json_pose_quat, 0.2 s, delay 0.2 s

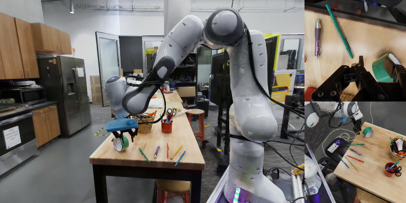R 507 142 87, 10 -28 -95, 74 66 -12, 40. Camera -63 636 440, 62 -76 -19, -78 -63 -1
{"arm": {"position": [0.507, 0.142, 0.087], "rotation": [0.106, 0.399, 0.904, -0.111], "gripper": 0.040}}

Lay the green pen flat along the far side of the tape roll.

{"arm": {"position": [0.489, 0.089, 0.060], "rotation": [0.022, 0.273, 0.961, -0.028], "gripper": 0.044}}
